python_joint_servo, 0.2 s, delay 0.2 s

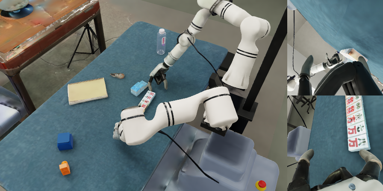R joints 69 -76 -2 -85 -12 11 5, 364 -123 49, -50 63 -60, 79 4 -61, 95, tips 19 75 139, 14 160 136, -7 84 84, -21 82 75, -38 86 70. L joints -50 -74 -8 -86 27 9 -5, 349 162 45, -20 -92 -33, 79 5 -61, 95, tips 27 69 141, 33 153 142, 37 80 84, 47 79 68, 61 80 57. Camera -64 765 1093, 34 -57 -75, -86 -50 -1
right.servo_j([1.209, -1.334, -0.042, -1.489, -0.207, 0.195, 0.095])
right.gripper.move(0.095)
right.move_thumb(0.019, 0.075, 0.139)
right.move_index(0.014, 0.160, 0.136)
right.move_middle(-0.007, 0.084, 0.084)
right.move_ring(-0.021, 0.082, 0.075)
right.move_little(-0.038, 0.086, 0.070)
left.servo_j([-0.880, -1.284, -0.140, -1.508, 0.466, 0.149, -0.084])
left.gripper.move(0.095)
left.move_thumb(0.027, 0.069, 0.141)
left.move_index(0.033, 0.153, 0.142)
left.move_middle(0.037, 0.080, 0.084)
left.move_ring(0.047, 0.079, 0.068)
left.move_little(0.061, 0.080, 0.057)

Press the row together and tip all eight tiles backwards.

right.servo_j([1.219, -1.341, -0.048, -1.473, -0.196, 0.182, 0.100])
right.gripper.move(0.101)
right.move_index(0.014, 0.159, 0.136)
left.servo_j([-0.877, -1.292, -0.149, -1.500, 0.467, 0.143, -0.086])
left.gripper.move(0.101)
